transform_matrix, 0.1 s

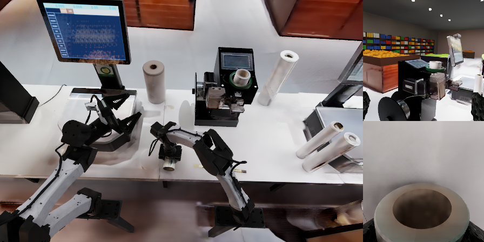R 253 5 32, -9 -2 -100, -7 -100 3, 60. L 263 131 454, 55 -78 30, -82 -58 1, 94. Camera -153 -41 1000, 55 0 -83, 5 -100 3
right matrix: 0.994 -0.066 -0.086 0.253 -0.069 -0.997 -0.024 0.005 -0.085 0.030 -0.996 0.032; gripper: 0.060
left matrix: -0.167 -0.816 0.553 0.263 0.247 -0.578 -0.778 0.131 0.954 0.007 0.298 0.454; gripper: 0.094

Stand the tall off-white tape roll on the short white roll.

right matrix: 0.998 -0.063 0.026 0.256 -0.062 -0.998 -0.013 -0.009 0.027 0.012 -1.000 0.109; gripper: 0.040
left matrix: -0.167 -0.816 0.553 0.263 0.248 -0.578 -0.778 0.131 0.954 0.007 0.298 0.454
